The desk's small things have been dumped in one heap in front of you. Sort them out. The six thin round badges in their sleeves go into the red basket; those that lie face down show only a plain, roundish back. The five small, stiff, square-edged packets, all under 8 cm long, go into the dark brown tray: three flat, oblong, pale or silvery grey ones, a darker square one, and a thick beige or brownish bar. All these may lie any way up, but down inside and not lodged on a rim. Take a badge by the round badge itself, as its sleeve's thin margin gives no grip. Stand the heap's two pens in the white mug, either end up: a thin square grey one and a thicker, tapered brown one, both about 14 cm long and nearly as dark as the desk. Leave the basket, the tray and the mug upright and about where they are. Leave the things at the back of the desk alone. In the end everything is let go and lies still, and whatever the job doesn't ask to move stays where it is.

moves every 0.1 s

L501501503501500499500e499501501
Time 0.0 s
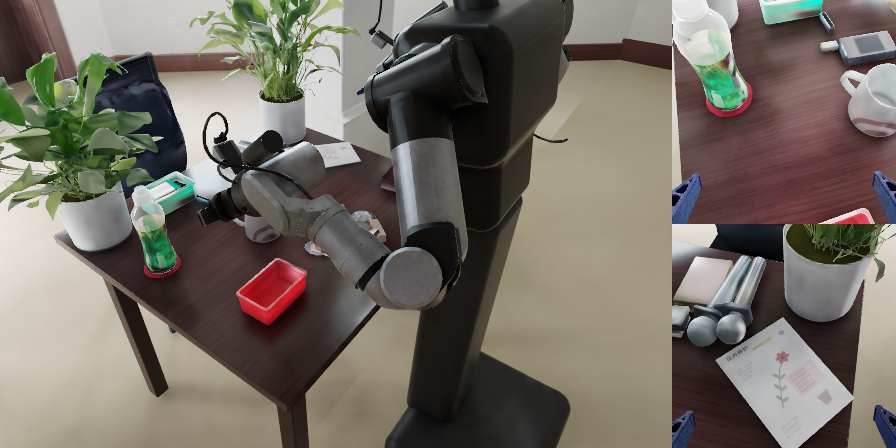C538 R518645599425558531537498593104e628616553 L445650452450561562578500563104e528620370

L505504511503500496500e495505504
L510507524505501492500e489510510
L516510536506502487500e482514515
L522510547508503484500e477517521
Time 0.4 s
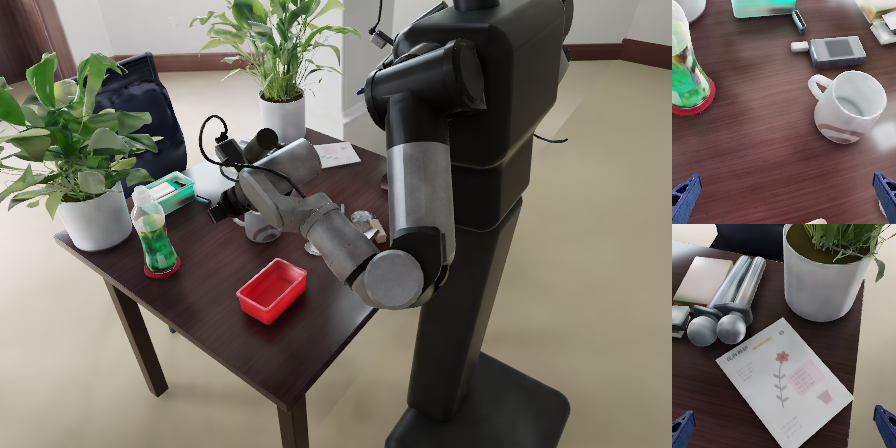C538 R518645599425558531537498593104e628616553 L450653463460562567578484561104e523623375

L529510556508504482500e474518526
L537510562506505479500e470518531
L544508564504507478500e466517536
L551505564501509479500e464514541
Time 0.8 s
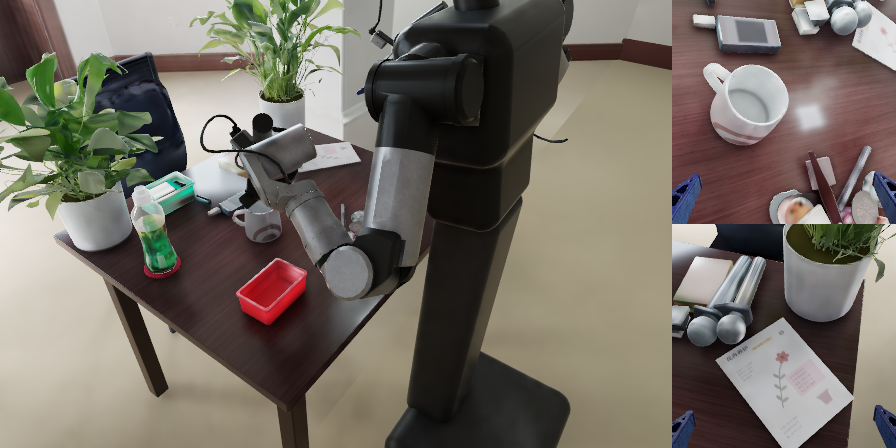C538 R518645599425558531537498593104e628616553 L466657488485566574572456554104e510630388

L557504561497510480500e462510545
L560503554494511482500e462505548
L561503545490511485500e463499551
L558505534485510489500e464494553
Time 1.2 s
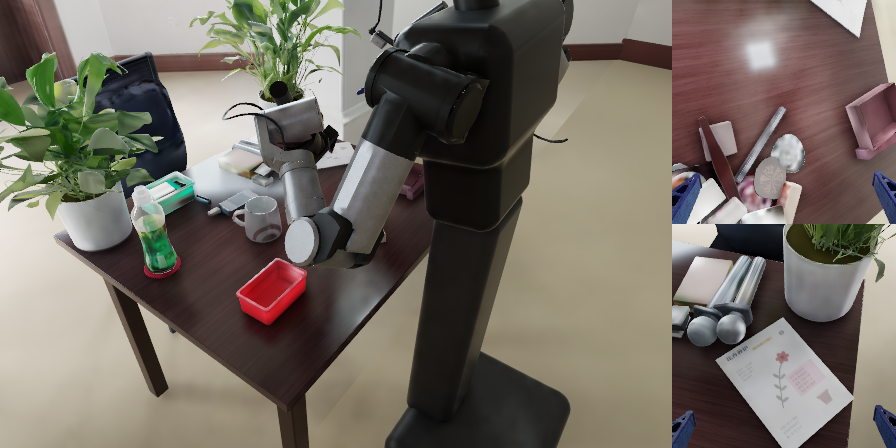C538 R518645599425558531537498593104e628616553 L490659508512574566566444551104e496631407

L552506523482510494500e466488553
L543508512481508499500e470483551
L532510503480505503500e474480548
L520511497480503508500e478477546
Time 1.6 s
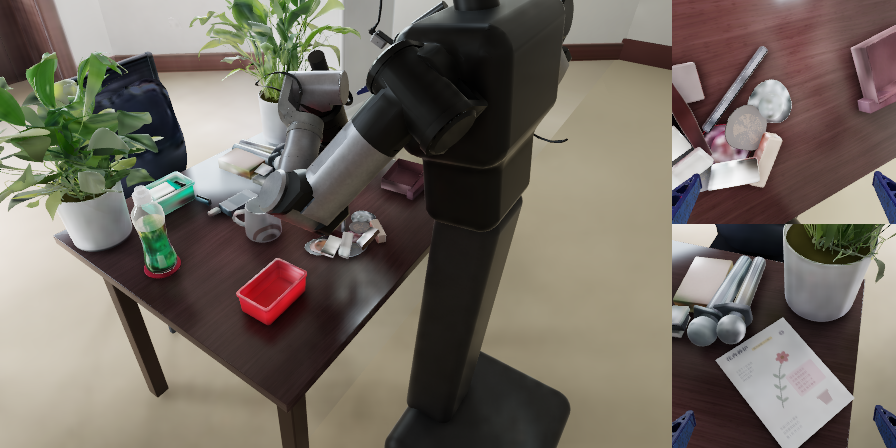C538 R518645599425558531537498593104e628616553 L506662512518589541569459559104e484625427

L509509493481501512500e481475543
L499507491484500514500e485475538
L492505491486499514500e489476532
L488503492489497514500e492478527
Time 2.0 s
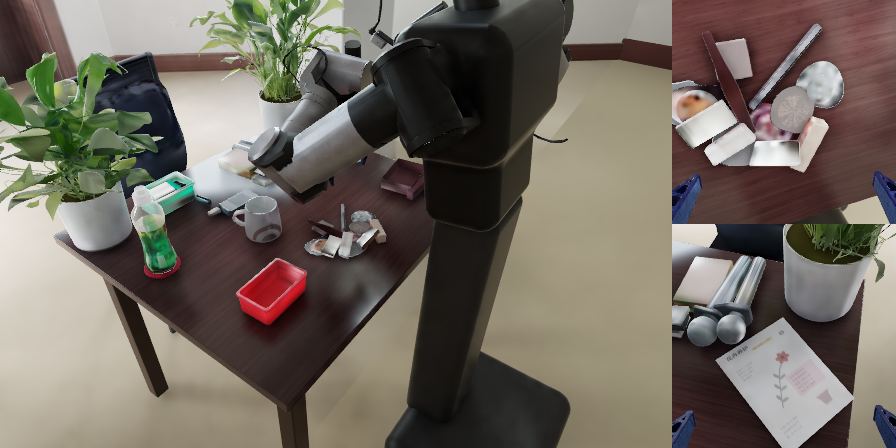C538 R518645599425558531537498593104e628616553 L506665508500598520573486567104e478616441

L487500493492497513500e494481522
L488500495494498510500e496486516
L492500497496499506500e498491510
L496500499498500503500e499496504
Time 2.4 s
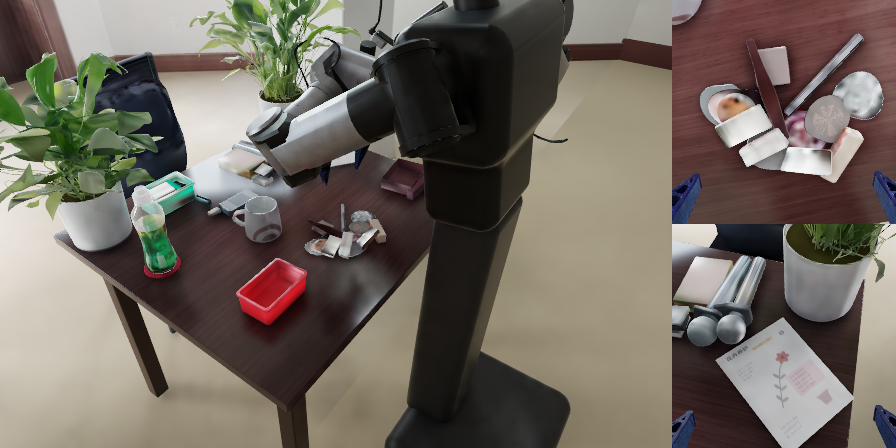C538 R518645599425558531537498593104e628616553 L502665507488598513572500570104e476610447

hold
hold
hold
hold
L500500500497522503460
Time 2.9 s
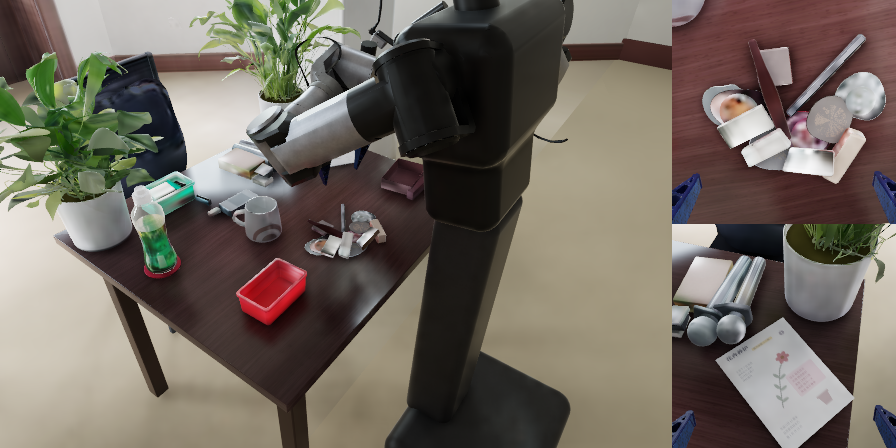C538 R518645599425558531537498593104e628616553 L502665507488598512577501564097e476609447

L500500500495545506460
L499499500497529504466e489478504
L499500499499507501485e493487502
L499499500500500500495
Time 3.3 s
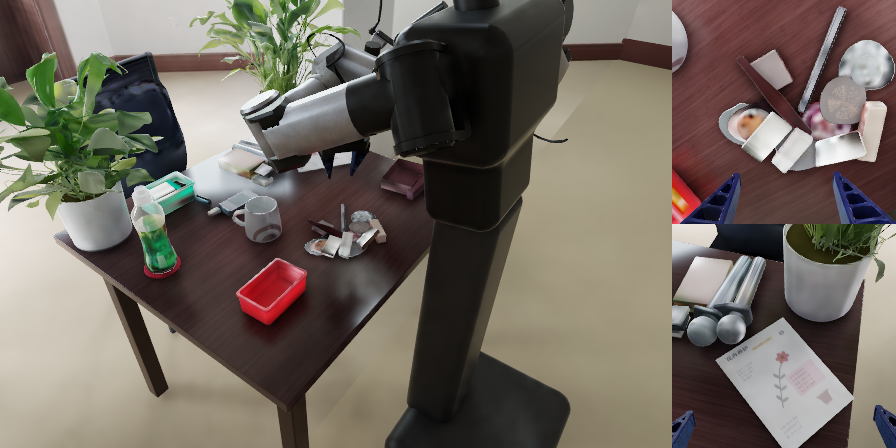C538 R518645599425558531537498593104e628616553 L502665507488598513593507537057e473604449

hold
hold
hold
L502505504500501499500e502502501
L509518511500504497500e507508505
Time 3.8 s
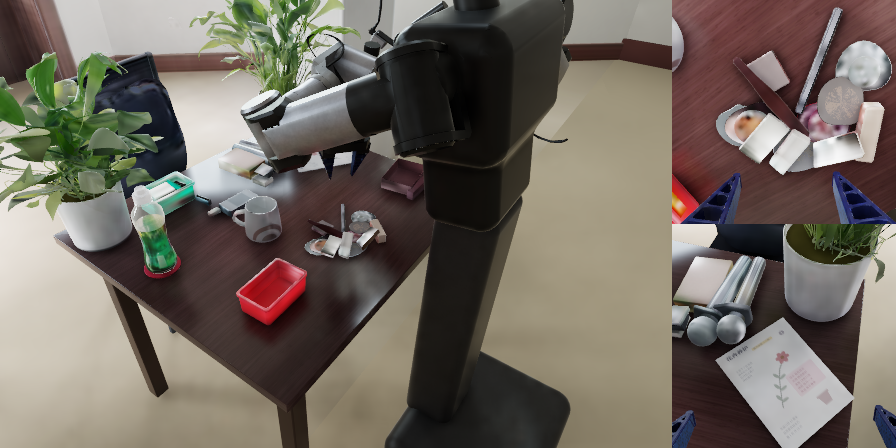C538 R518645599425558531537498593104e628616553 L503666508489599513593505535056e474605450

L517535519500508495500e514516509
L523551523499510495500e521522512
L525561525499512496500e526525514
L524565522500514497500e529525513
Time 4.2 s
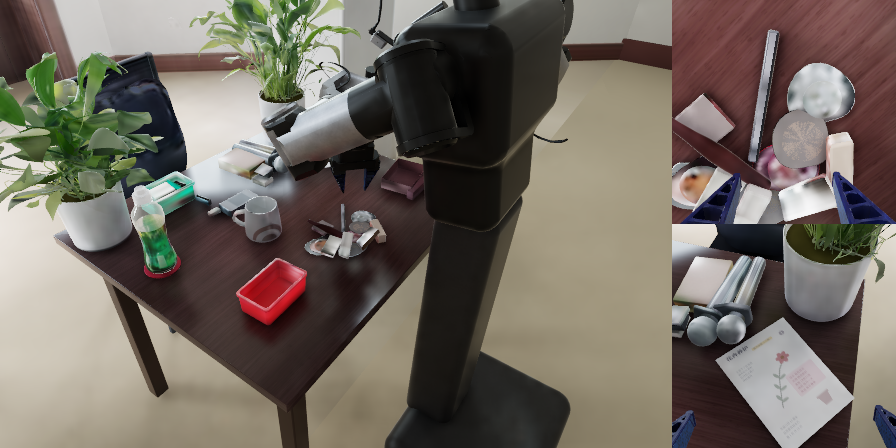C538 R518645599425558531537498593104e628616553 L512686519498599516598499518056e482612455

L521563517501515499500e529523510
L518556512501514501500e527519509
L514543507500512501500e523515507
L507527503500507501500e515509504
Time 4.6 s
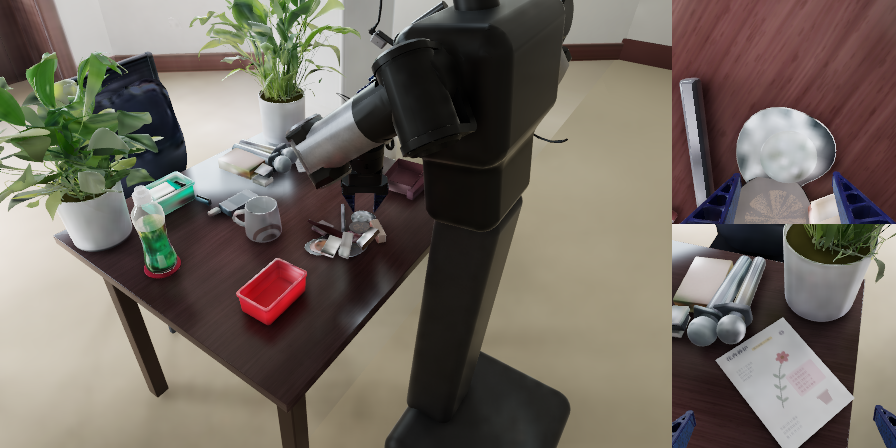C538 R518645599425558531537498593104e628616553 L519706525501598518600499499056e492619458

L502512500e506504501
L500504499
L501501499
L501501499
L501501499
L501501499
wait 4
L500502499
L500504499
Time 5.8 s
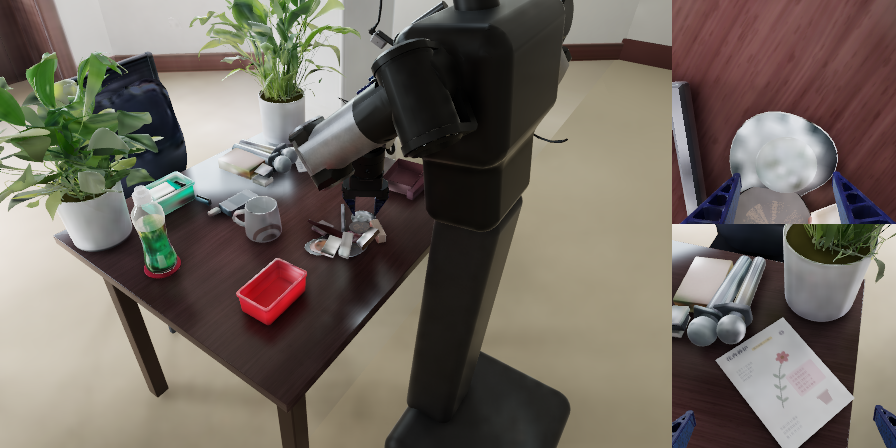C538 R518645599425558531537498593104e628616553 L519708525501598518600500498056e493620458

L500505500
L499505500
L499505500
L499505500e498496503
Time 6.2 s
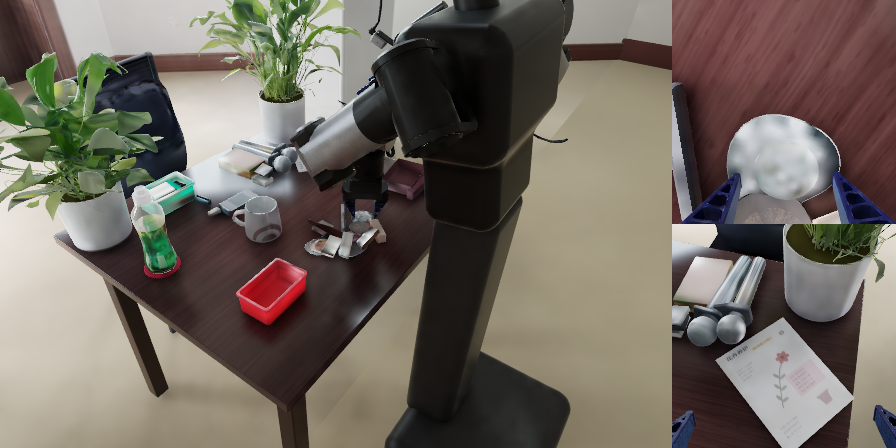C538 R518645599425558531537498593104e628616553 L519710525501598518600499498056e494621458

L499504500e498495504
L497502501
L497503500
L500500500
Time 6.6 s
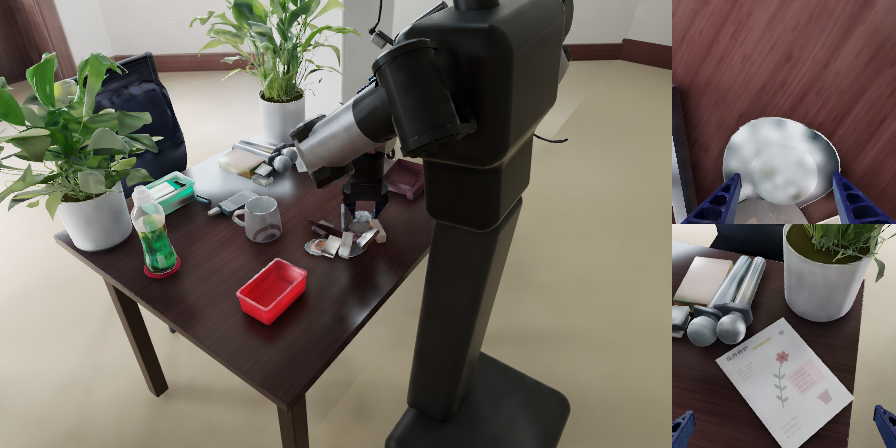C538 R518645599425558531537498593104e628616553 L519711525501598518600500498056e493620459

hold
L500499500
hold
hold
L500500500
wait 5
L500501500
hold
hold
hold
hold
L499501500500501500466
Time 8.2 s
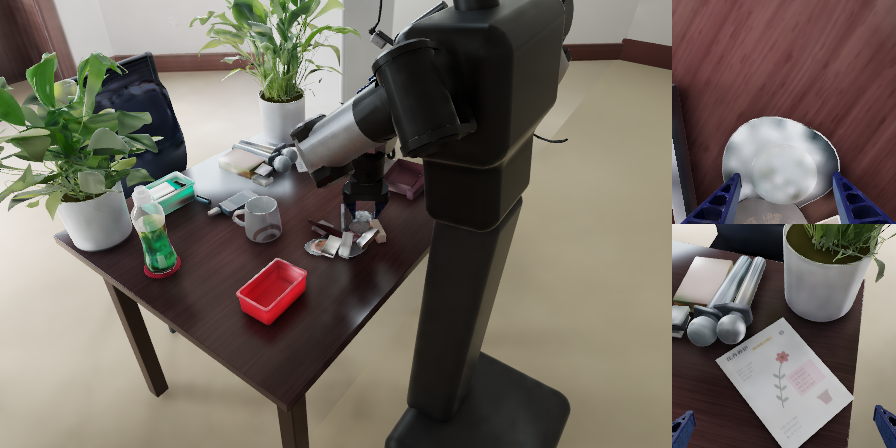C538 R518645599425558531537498593104e628616553 L519711525501598518600500498050e494620459

L499501500500501500466
L500501499500500500478
L500501499500500500483
L500501499500500500483
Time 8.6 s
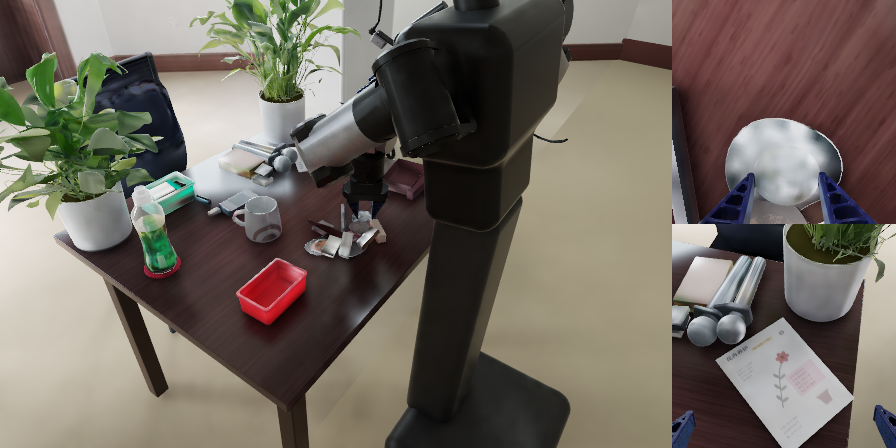C538 R518645599425558531537498593104e628616553 L519711525501598518600500498040e493619459

L500501499500500500483
L500496505
L500492511
L498476508
L495464500
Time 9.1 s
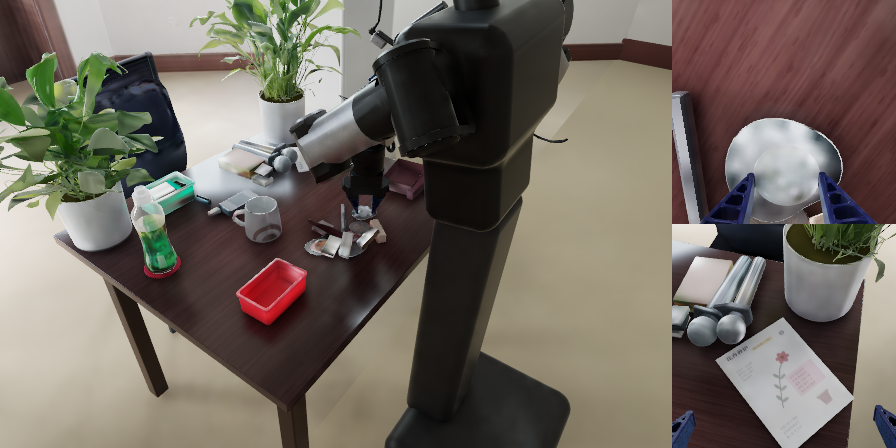C538 R518645599425558531537498593104e628616553 L519705526500599517600500498040e492617461

L495458497
L497457497e479479500
L496457497e480478501
L494458497
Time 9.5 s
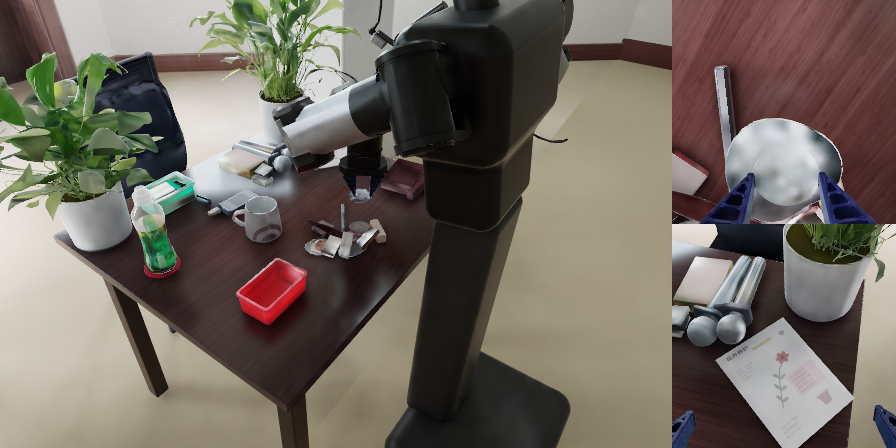C538 R518645599425558531537498593104e628616553 L517689523501599517600500498040e484610460

L498474499
L500490502
hold
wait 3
L497500499e498500498
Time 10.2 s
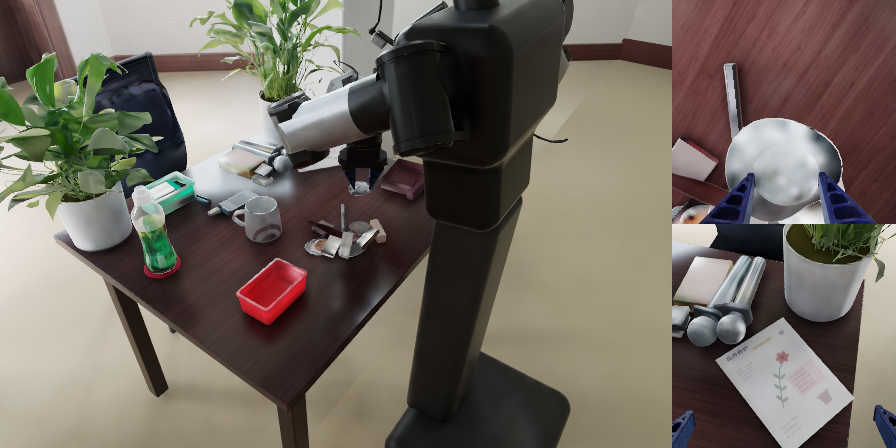C538 R518645599425558531537498593104e628616553 L516685523501598518600500498040e482608458

L490502495500496498490e494502490
L481505488501492496490e488504478
L472508480501488495490e482506466
L465509471501485495490e480506455
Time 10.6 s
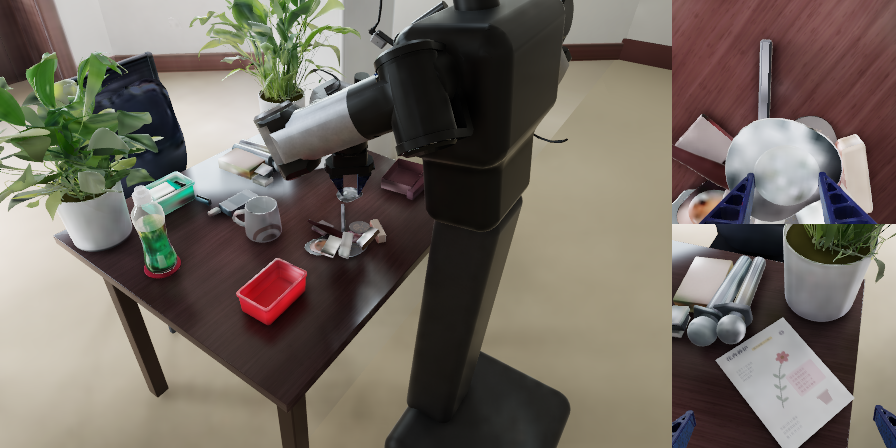C538 R518645599425558531537498593104e628616553 L507687517503598519599495511040e477609448

L459510463502483494490e480505445
L455510454502482495490e482502436
L454509445501481497490e486497432
L456507438500481498490e491491429
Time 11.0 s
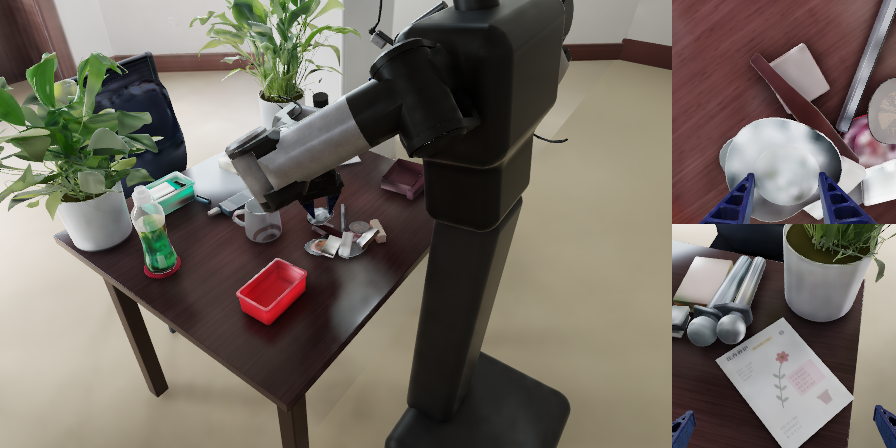C538 R518645599425558531537498593104e628616553 L488691497503598522592489536040e470608422

L458503433500483500490e496484429
L463499430499484501490e501477432
L469496430498486502490e505472438
L474493434497489503490e508468446
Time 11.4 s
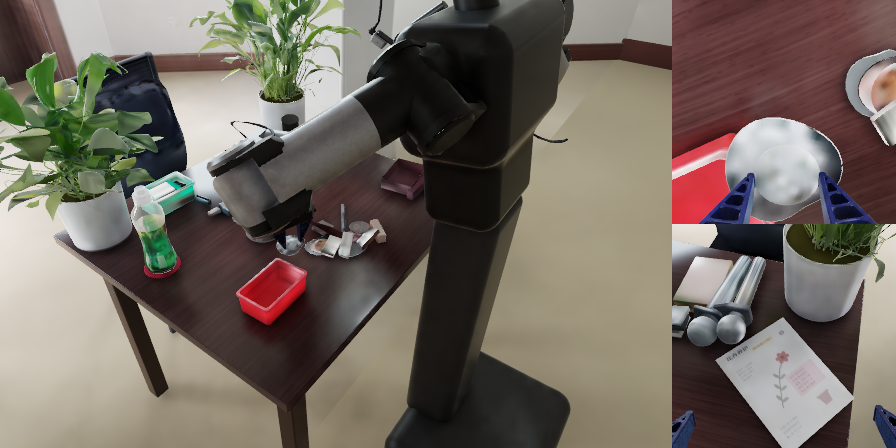C538 R518645599425558531537498593104e628616553 L472690468495598520582493556040e471599396

L481490440497491503490e509467456
L487489448497493503490e510468464
L492490458497495503490e509472474
L496492470497497502490e506479483
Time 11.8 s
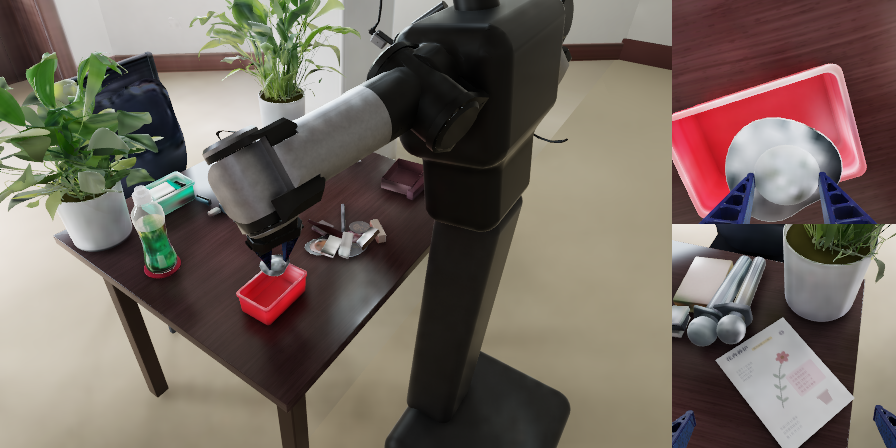C538 R518645599425558531537498593104e628616553 L467686448489598514577499564040e474587382

L498495483e504487491
L500498494e502495496
hold
hold
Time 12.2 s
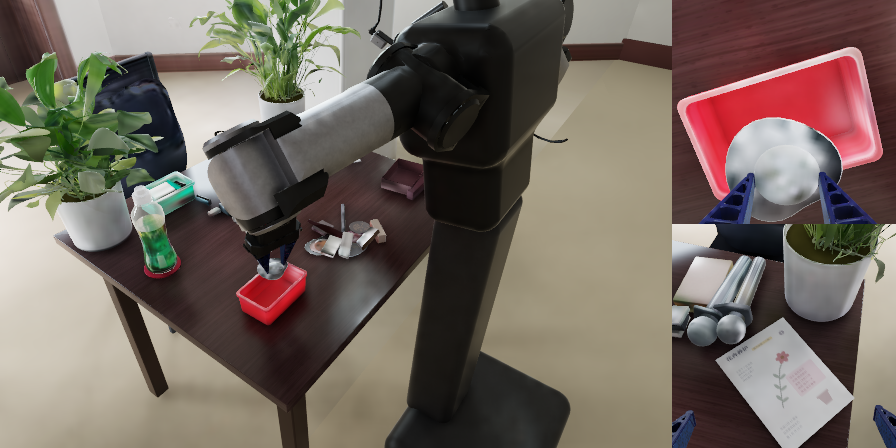C538 R518645599425558531537498593104e628616553 L466685445489598513577500564040e475586381

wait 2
L498514502501499500490e501511502
L494546503e503534508
L497573499e508551514
L503564494498500499490e509543513
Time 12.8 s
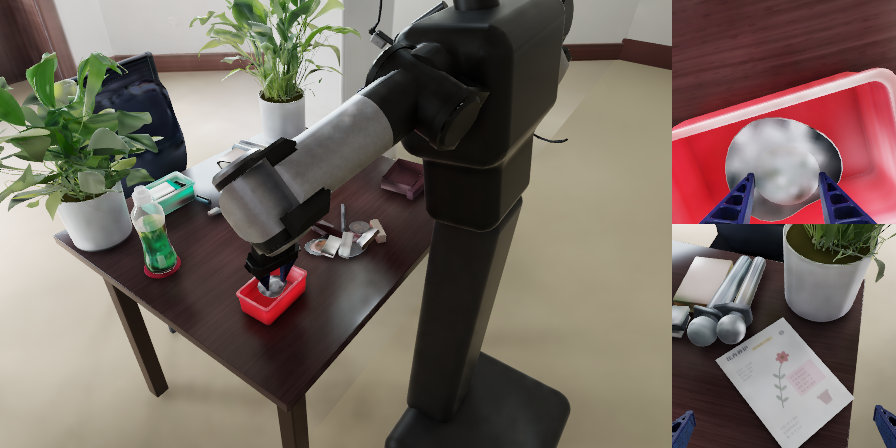C538 R518645599425558531537498593104e628616553 L465703447489598515577499564040e477597384

L503531493e505520506
L499507497
hold
hold
hold
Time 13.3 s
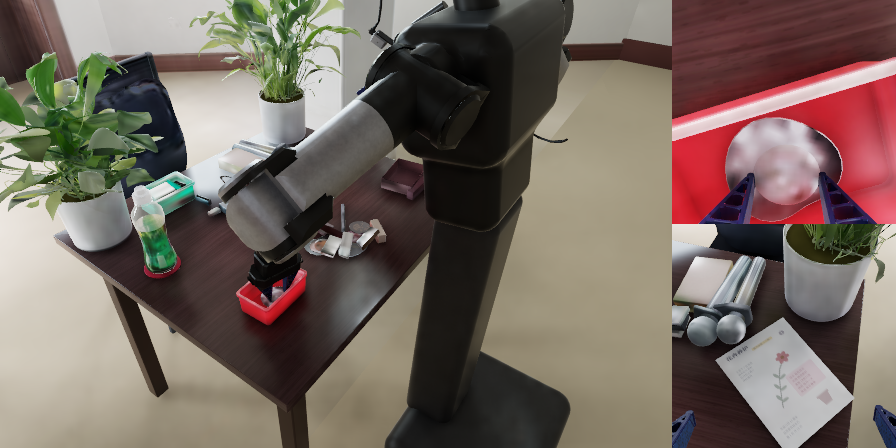C538 R518645599425558531537498593104e628616553 L466708446489598514577499564040e478601385

L499500499499500501527
L499500499499499501527
L500498501500500500521
L501497501
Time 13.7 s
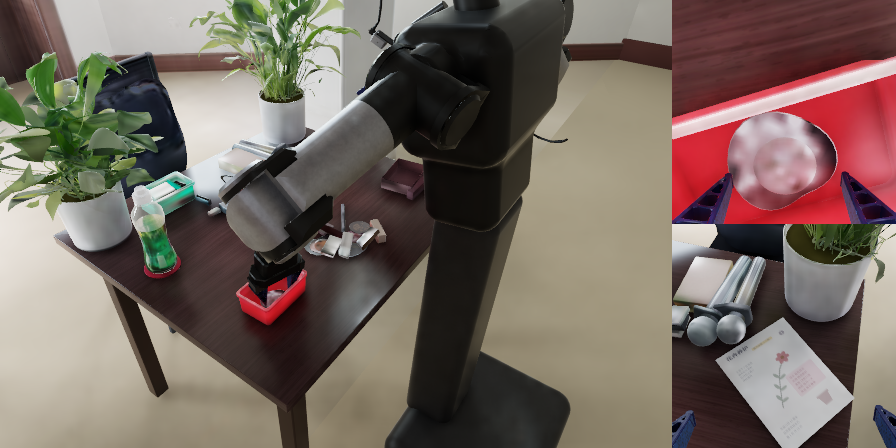C538 R518645599425558531537498593104e628616553 L466708446489599513577500564066e477600384

L500476501
L499456501
L497447503
L499448503
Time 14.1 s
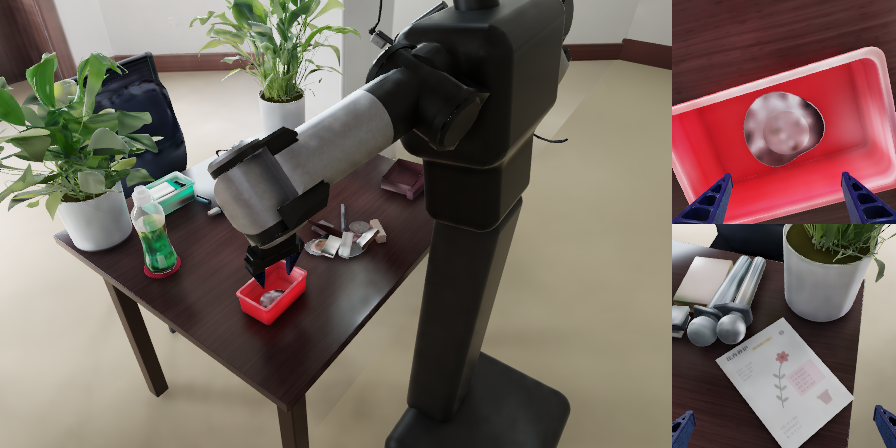C538 R518645599425558531537498593104e628616553 L466691445489599513576500565067e476591382

L499469503
L498490503
hold
hold
R498502497499499500500e498501500
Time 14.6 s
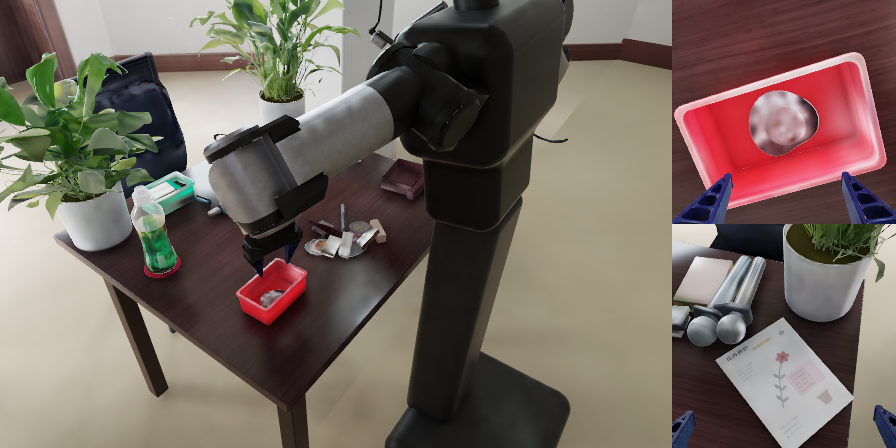C538 R518645599425558531537498593104e627617553 L466686446489598513577500564067e475586381

R492508488497498499500e494504501
R485517474494496497500e487508502
R477524460491493496500e480511503
R471529447489490495500e474513503
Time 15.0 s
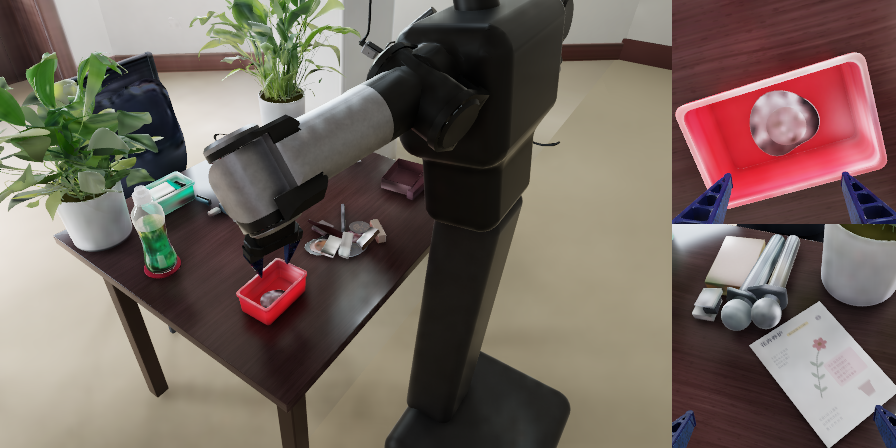C538 R511652586426564519530506595104e621620553 L466686446489598513577500564067e475586381

R468531434488486493500e468514503
R468531422488483491500e462514503
R470529413489481490500e458512503
R476526405491479489500e454510502
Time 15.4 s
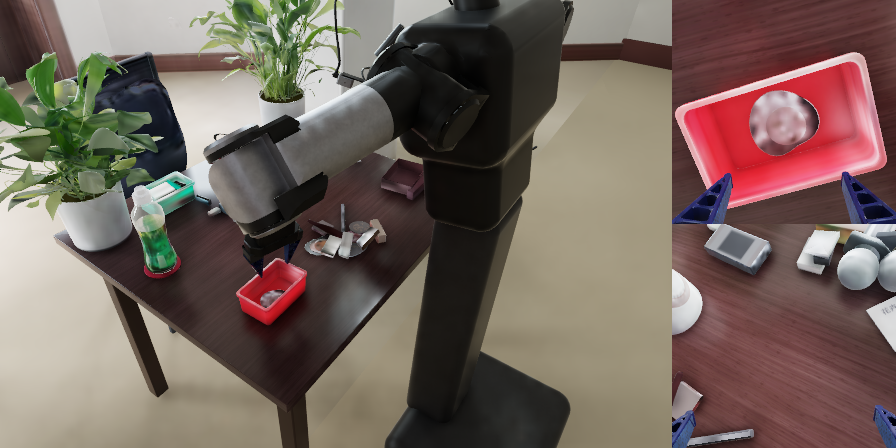C538 R501664559432573494511518598104e608625554 L466686446489598513577500564067e475586381

R484524402494476487500e451508501
R494521404498474485500e448504499
R505519411502473485500e447500498
R515518422506472485500e449497496
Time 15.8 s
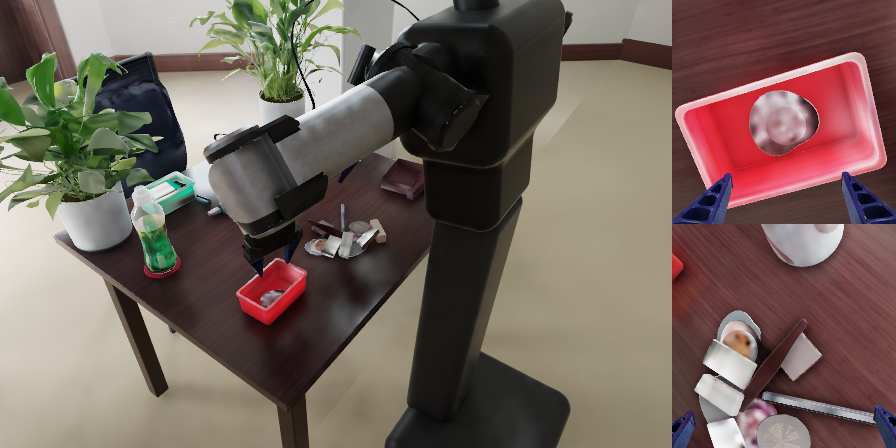C538 R499674516459586470476522595104e585626553 L466686446489598513577500564067e475586381

R524518436509473485500e451494494
R528516451512474486500e454491493
R530515467515475488500e458489492
R529513481517478490500e462488492
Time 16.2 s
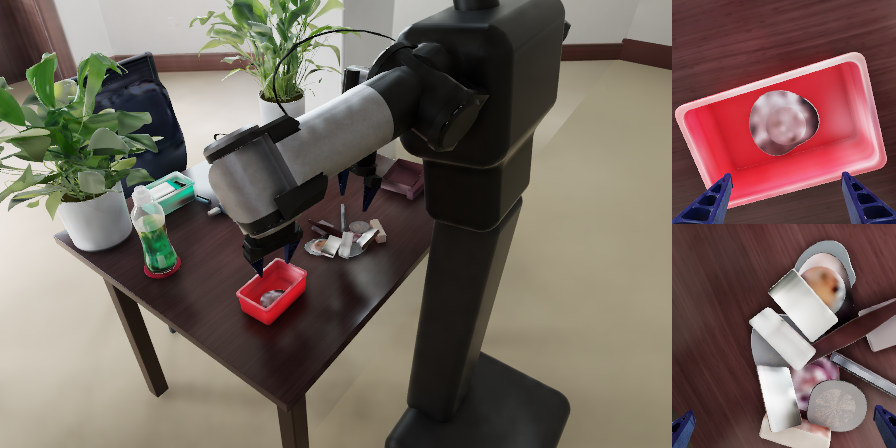C538 R511680497487596477447513584104e567623550 L466686446489598513577500564067e475586381

R526511492517481491500e467487491
R521508501516484493500e472488492
R516506505514487495500e478490493
R511504506511491496500e484492494
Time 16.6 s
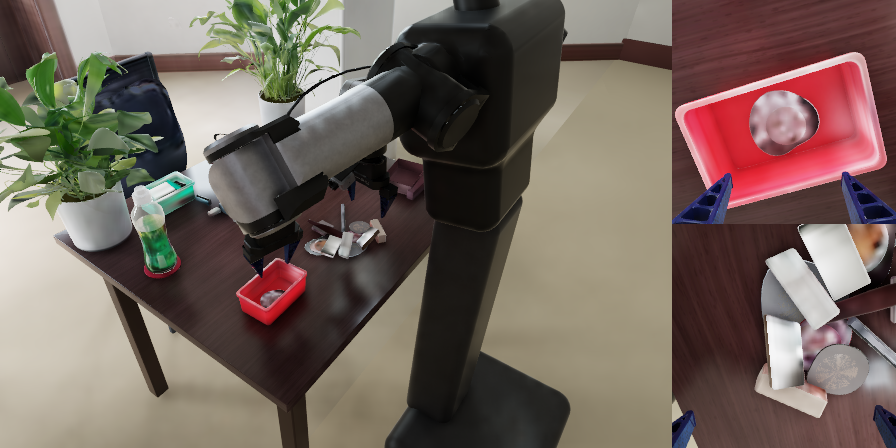C538 R519683498499600496431502573104e557619547 L466686446489598513577500564067e475586381

R506502505507495498500e491495496
R502501503503498499500e497498499
hold
hold
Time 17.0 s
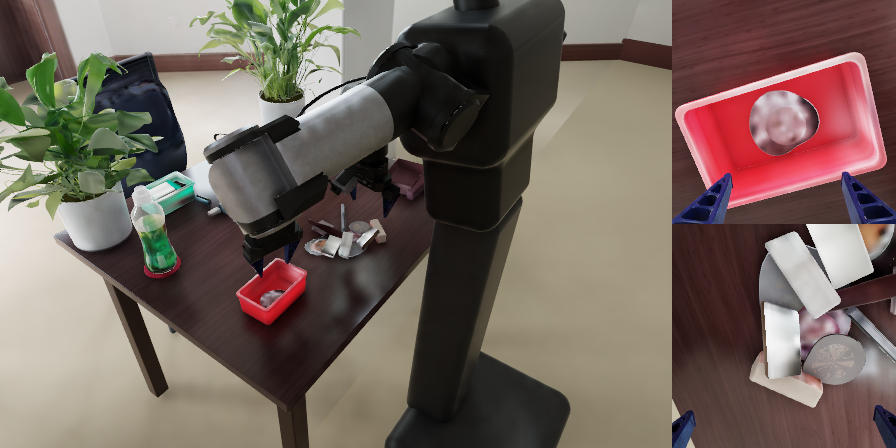C538 R520684499500600501429500571104e555618546 L466686446489598513577500564067e475586381

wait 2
R500505499499499499500e501501500
R499520497496499497500e503505498
R500536496494500494500e506508495
R502545499494500492500e507510493
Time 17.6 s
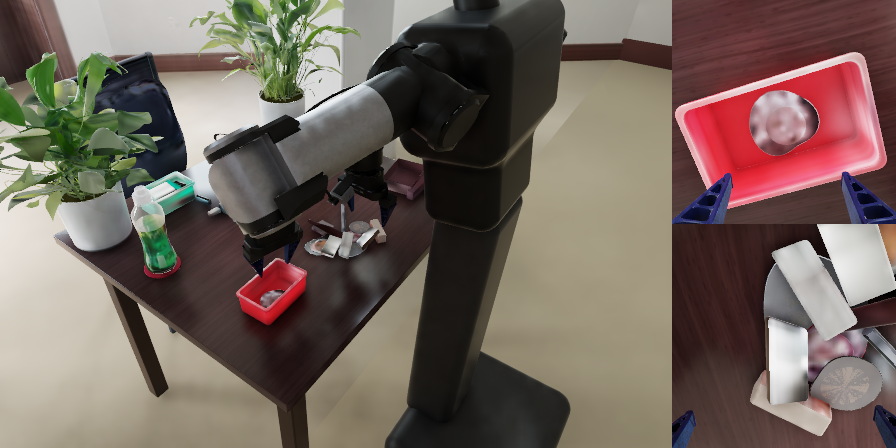C538 R519693497505600495428508569104e556620545 L466686446489598513577500564067e475586381

R502543502495500494500e506509494
R503530503497501496500e505506496
R503513502e502503498
R501503499
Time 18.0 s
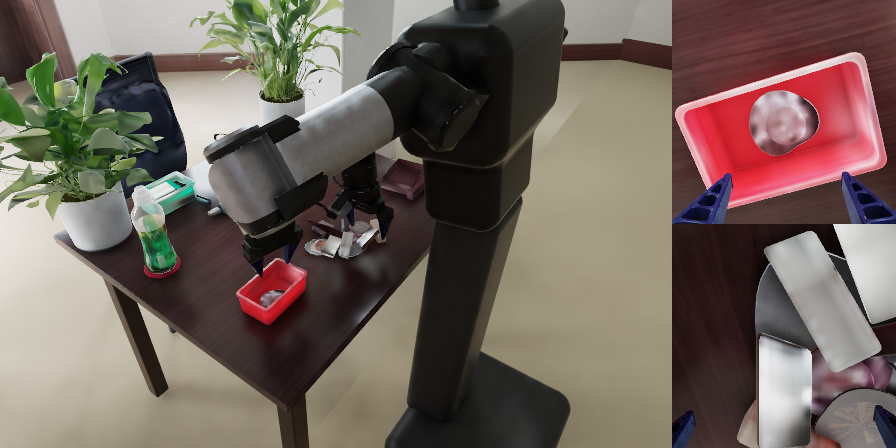C538 R520703498510599491428513569104e557622544 L466686446489598513577500564067e475586381

hold
hold
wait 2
R500503499500500500460
R500505500500500500460
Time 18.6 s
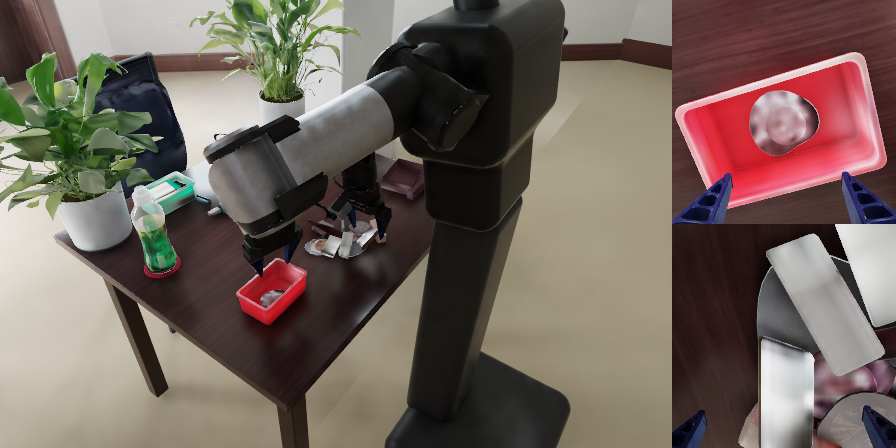C538 R520704498510599491429514569081e557622543 L466686446489598513577500564067e475586381

R500507501500500500460
R500507501500500500480
R500506500500500500492e497496502
R500506500e496496503
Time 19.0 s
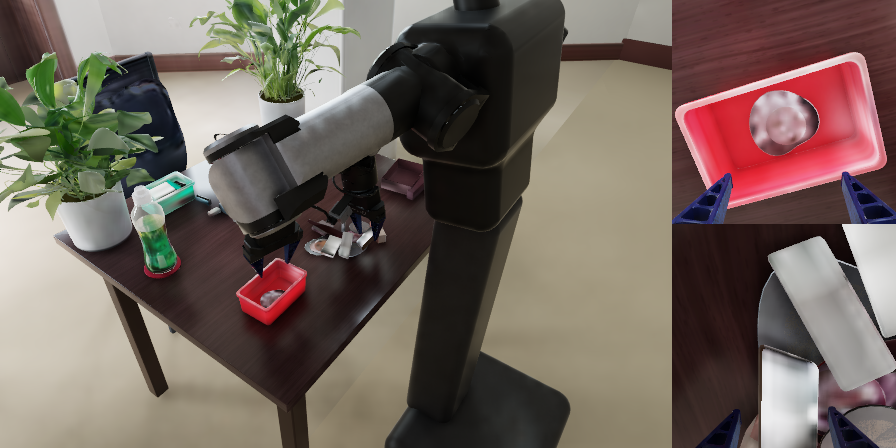C538 R520706497510599490428514568051e557622543 L466686446489598513577500564067e475586381

R499506503
R500506502
R500505501
R500503500
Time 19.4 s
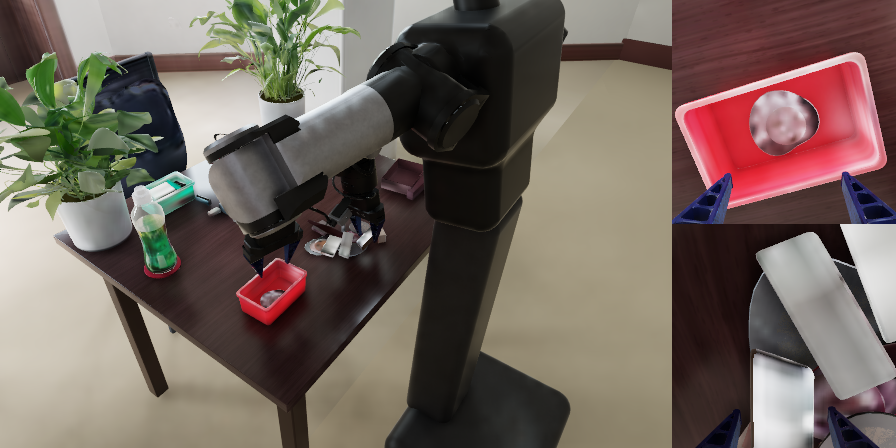C538 R520708498510599491429514569051e557622543 L466686446489598513577500564067e475586381

hold
R500500500
hold
R500499500
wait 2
R500500501500500500463
R500500501500500500463
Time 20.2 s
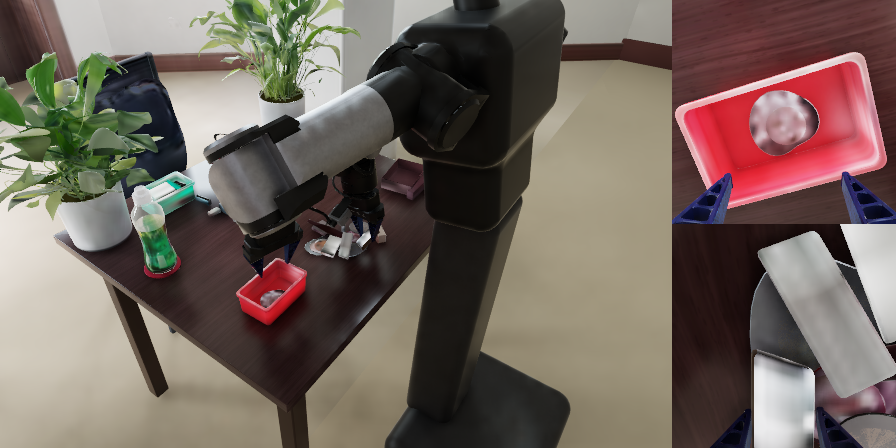C538 R520708498510599490428514568033e557622543 L466686446489598513577500564067e475586381

R500500500500500500477
R500500500500500500487
R500500500500500500487
R500500500500500500487
R500476500
R500452501
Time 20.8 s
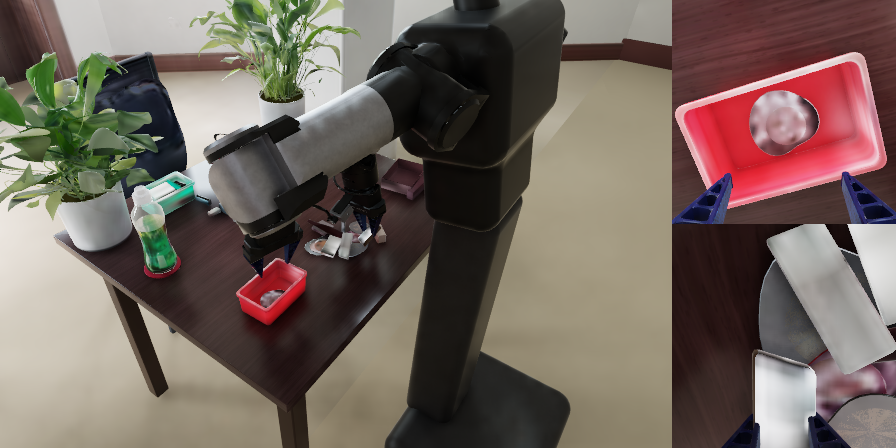C538 R521702498511599491429515569028e557620545 L466686446489598513577500564067e475586381

R500450508
R505461517e500476527
R504480513e499482519
R498494505
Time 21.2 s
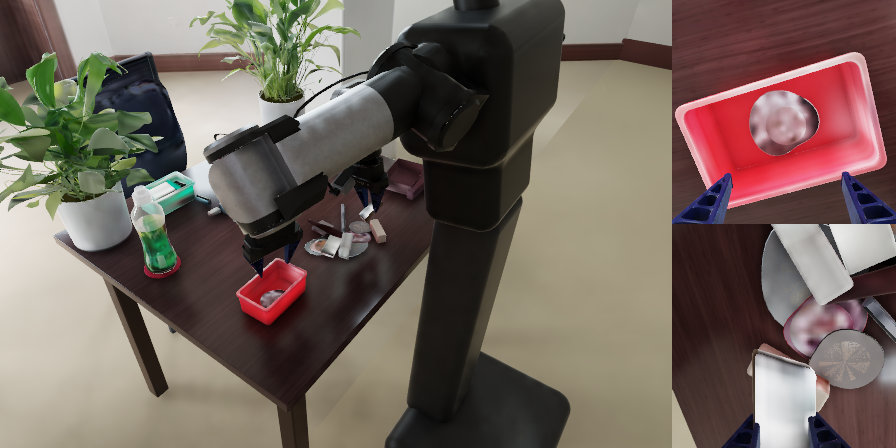C538 R522689503510599491429514569028e556613553 L466686446489598513577500564067e475586381

R500500499
hold
hold
R501500503500503500490e503500503
R503501515499511499490e513500511
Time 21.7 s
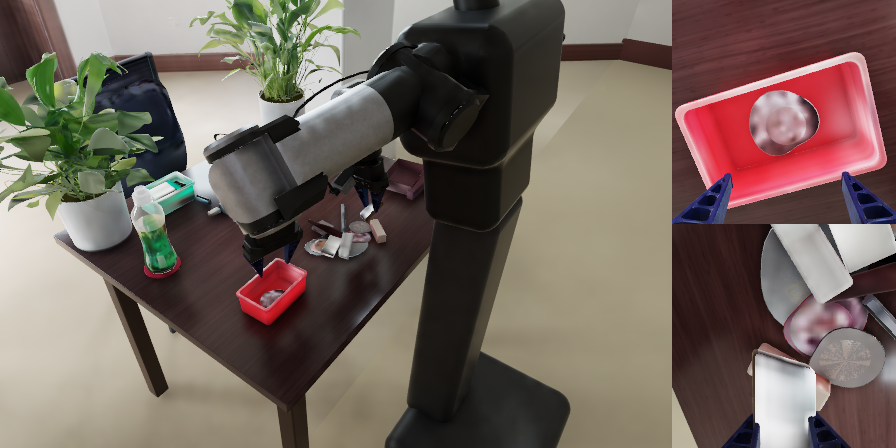C538 R522689504510599490431514571028e558613554 L466686446489598513577500564067e475586381

R507502531498521498490e527500521
R511502547498530498490e541498528
R517501560499537498490e552494532
R524499571501541499490e560488532
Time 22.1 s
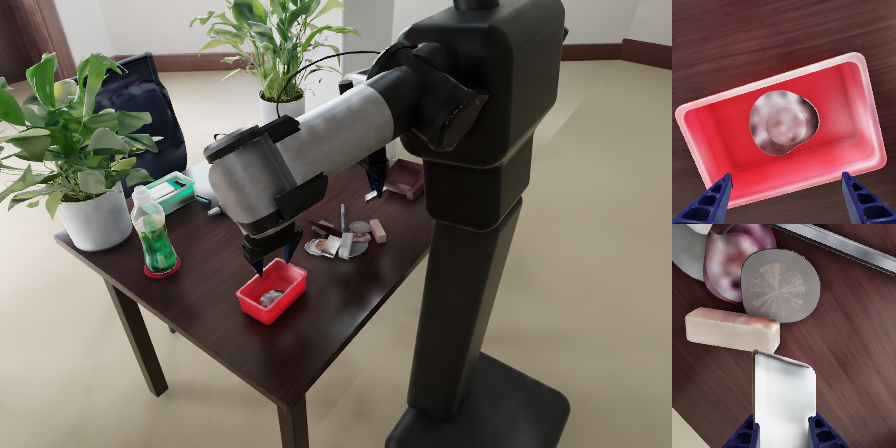C538 R528690525507599485470517594028e574611565 L466686446489598513577500564067e475586381

R531495578503541499490e564482528
R537491580505540499490e563475523
R539486577508537499490e558470517
R540482570509531499490e551468511
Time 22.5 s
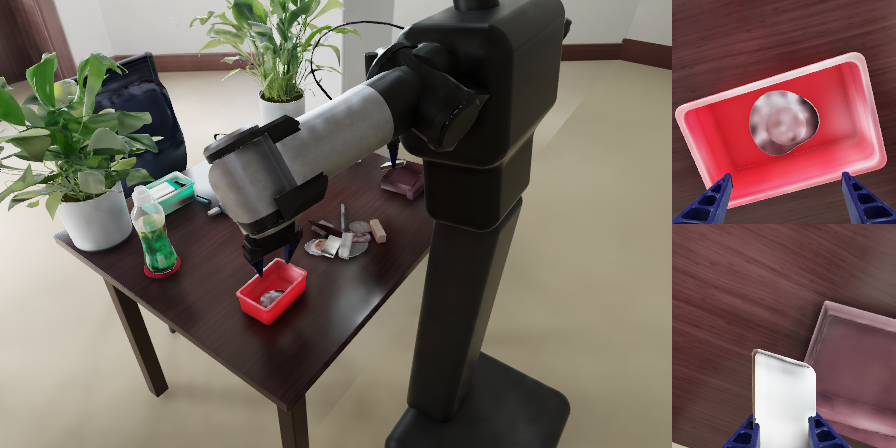C538 R543686558501600492525508596028e598601574 L466686446489598513577500564067e475586381

R535481558508525500490e541469507
R527483544507518500490e530474503
R516489525505510500490e517484501
R506495509502504500490e507494500
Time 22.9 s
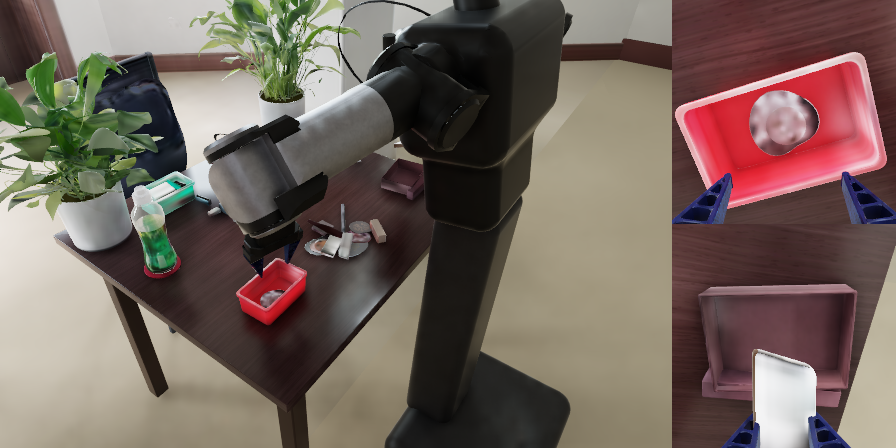C538 R552680573500600500546500589028e610592576 L466686446489598513577500564067e475586381

R501499501
hold
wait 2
R499505499499500501490e502502499
R495517496499500505490e506509495
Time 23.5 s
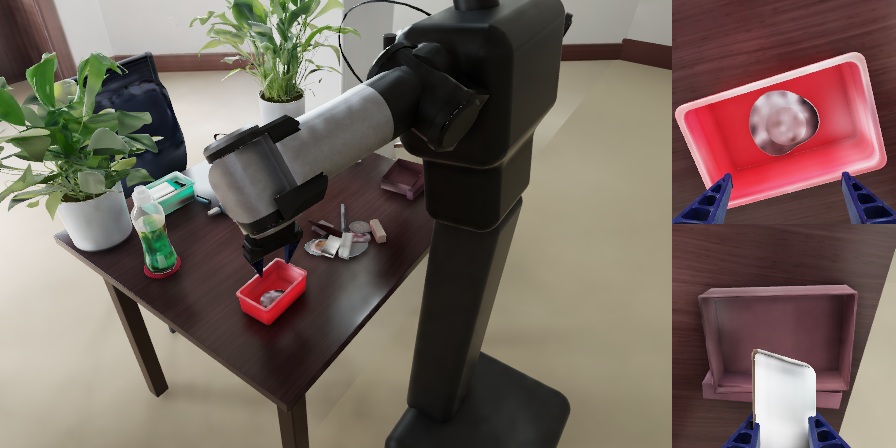C538 R551682573498600500546501589028e611593575 L466686446489598513577500564067e475586381

R491532493498499510490e512518490
R490543488498499513490e517523486
R493546487498500514490e520525482
R497544485499499514490e522524479
